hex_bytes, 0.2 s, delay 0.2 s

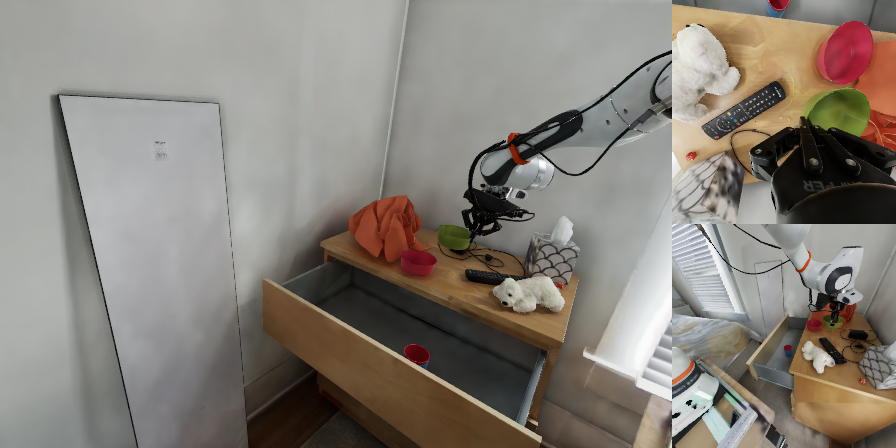R 474 381 981, -14 98 15, -76 -20 62, 3. Camera 504, 3 35 94, 100 -7 0

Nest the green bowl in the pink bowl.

8AF85A820800800800FFF
